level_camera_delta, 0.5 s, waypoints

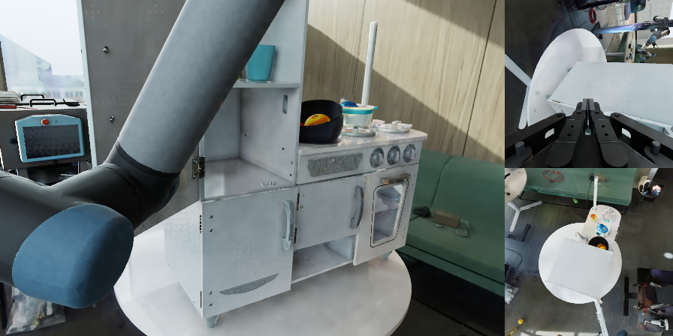R -238 236 474, 5 50 86, 3 -87 50, 1. Camera 638, 1 28 96, 100 -3 0

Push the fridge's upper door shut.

R584502469500507500499
